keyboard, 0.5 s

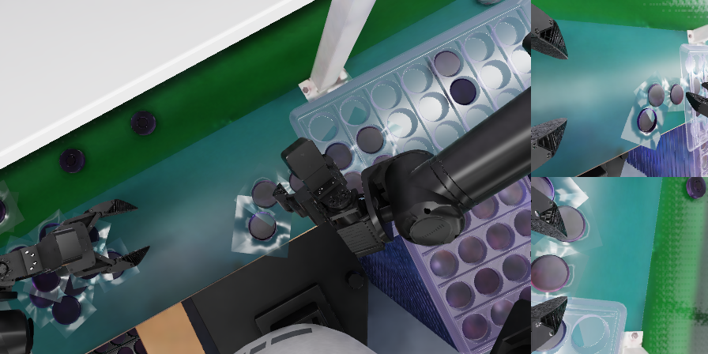R 57 719 56, -26 90 35, 79 -2 62, 73. L -253 707 -54, 60 77 21, 32 0 -95, 74. Camera 794, -1 100 7, 100 1 0

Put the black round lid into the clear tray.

R> a52 f27 s28 e4
